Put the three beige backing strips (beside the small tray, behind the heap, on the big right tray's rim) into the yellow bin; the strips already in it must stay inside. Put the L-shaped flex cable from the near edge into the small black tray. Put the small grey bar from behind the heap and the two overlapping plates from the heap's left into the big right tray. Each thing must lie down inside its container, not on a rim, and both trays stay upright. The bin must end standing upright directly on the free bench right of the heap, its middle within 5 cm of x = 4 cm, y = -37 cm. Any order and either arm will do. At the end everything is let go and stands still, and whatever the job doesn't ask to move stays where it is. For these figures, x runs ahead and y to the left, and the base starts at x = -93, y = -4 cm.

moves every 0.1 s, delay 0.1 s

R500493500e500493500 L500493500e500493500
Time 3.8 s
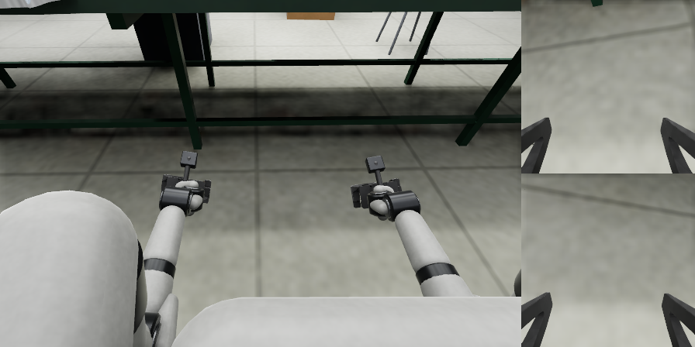C546 R586656384512566574598479502089e575602267 L443654386486564575598521500089e454602269

R500487500e500486500 L499487500e500486500
R500481500e500480500 L499481500e500480500
R500479500e500478500 L499478500e500478500
R500478500e500478500 L499477500e500478500
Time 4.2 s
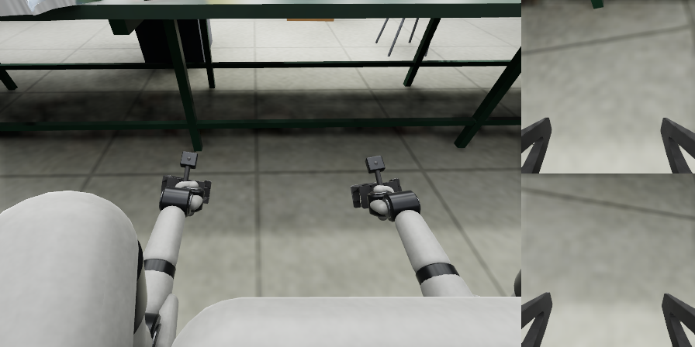C546 R586656383512566574598479503090e576602266 L443653385485565575598521501089e456602267

R500478500e500478500 L499478500e500478500
R500478500e500478500 L499478500e500478501
R500479500e500478500 L499478500e500478501
R500479500e500478500 L499478500e500478501
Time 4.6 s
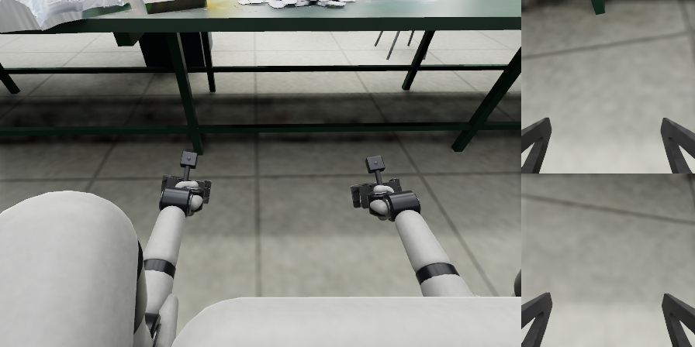C546 R587655386512566574598479503090e576601269 L444652388485565575598521501089e456601270

R500478500e500478500 L499478500e500478501
R500478500e500478500 L499478500e500478501
R499478500e500478500 L499478500e500478501
R500478500e500478500 L500478501e500478501
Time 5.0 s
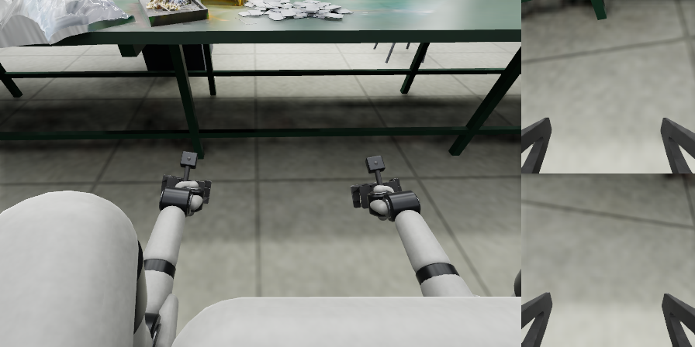C546 R589658383513566574598479502090e577604266 L445655386486565575598521500089e457603268

R500478500e500478500 L500478500e500478500
R500479500e500478500 L500478500e500478500
R500479500e500478500 L500478500e500478500
R500478500e500478500 L500478500e500478500
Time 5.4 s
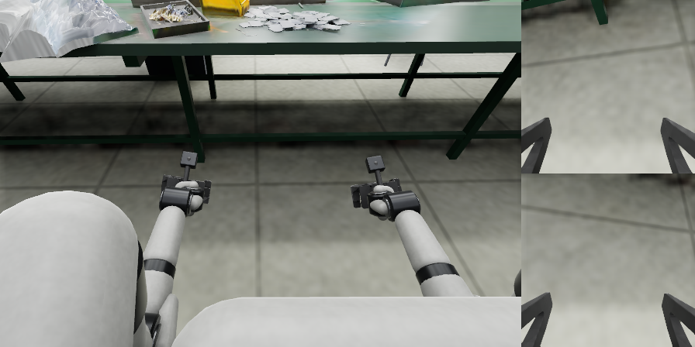C546 R584658382512566574598479504090e575604265 L441655383485565575598521502089e454604265

R500478500e500478500 L500478500e500478500
R500478500e500478500 L500478500e500478500
R500479500e500478500 L500478500e500478500
R500478500e500478500 L500478500e500478500
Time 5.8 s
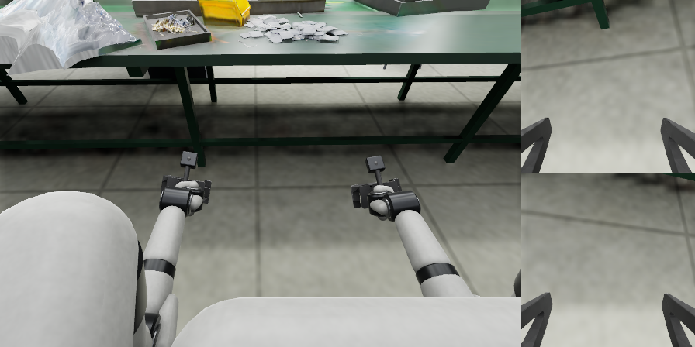C545 R586655385512566574598479503090e576601268 L443652386485565575598521501089e456601269

R500478500e500478500 L500478500e500478500
R499478500e500478500 L500478500e500478500
R500479500e500478500 L500478500e500478500
R500479500e500478500 L500478500e500478500
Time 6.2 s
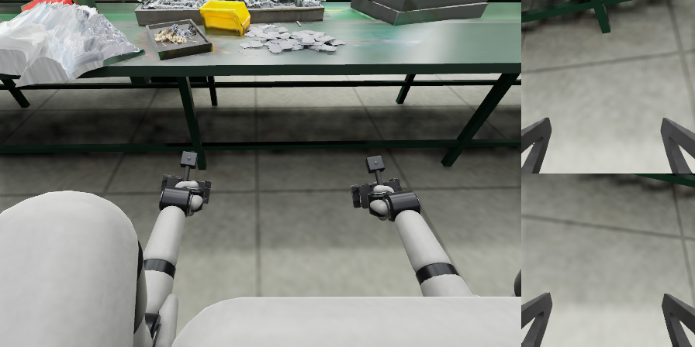C546 R586658384512566574598479503090e576604266 L443656385485565575598521501089e456604267

R500478500e500478500 L500478500e500478500
R500478500e500478500 L500478500e500478500
R500478500e500478500 L500478500e500478500
R500478500e500478500 L500478500e500478500
